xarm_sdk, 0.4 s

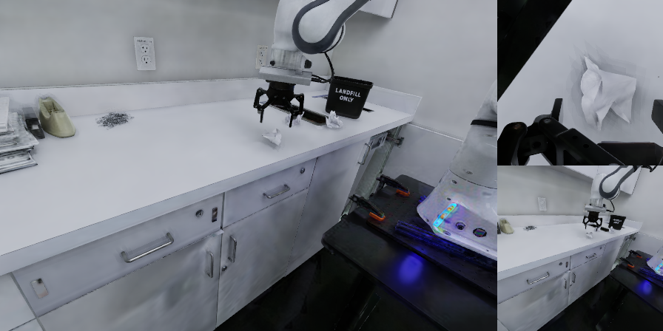R 490 176 71, -2 1 -100, 81 58 -1, 88. Camera 28 756 327, 60 -63 -49, -67 -73 10
arm.set_servo_cartesian([489.7, 175.9, 70.5, -179.3, -1.5, 125.7])
arm.set_gripper_position(844)

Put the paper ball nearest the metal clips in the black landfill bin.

arm.set_servo_cartesian([495.4, 174.0, 13.1, -180.0, -0.2, 124.1])
arm.set_gripper_position(848)
